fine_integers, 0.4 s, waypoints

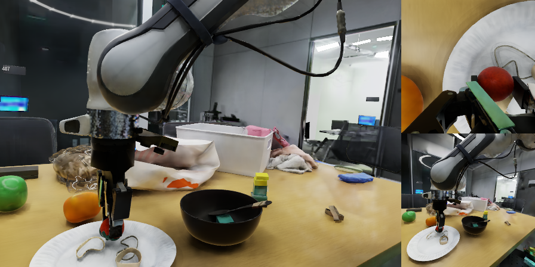R 497 225 37, -1 1 -100, -96 29 1, 42. Camera 97 478 279, 62 -77 -13, -77 -63 6
49720,22509,3730,18752,-25203,-127,4207

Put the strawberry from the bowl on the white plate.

49937,22829,2807,18442,-25405,-47,252
